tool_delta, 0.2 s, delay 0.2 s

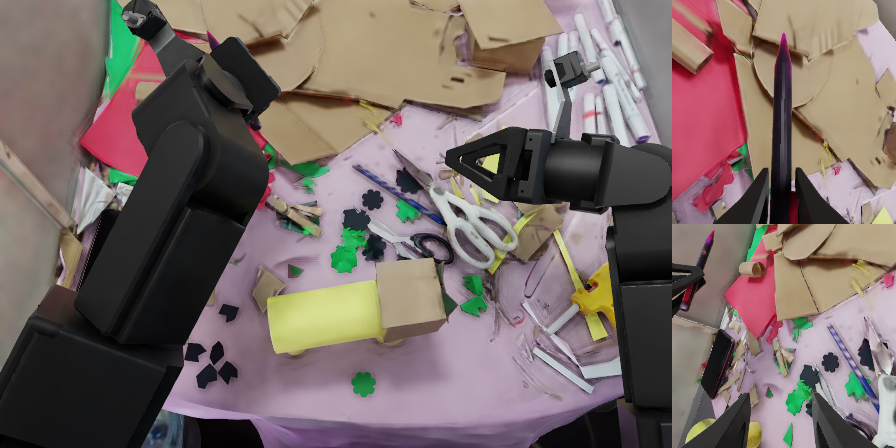R 149 501 281, -78 50 38, 62 71 34, 36. L -86 493 355, 9 74 66, 75 -49 44, 15. Camera 657, 3 92 38, 100 -3 0

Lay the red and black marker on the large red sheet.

R442536487467479467506 L540407538548517515496
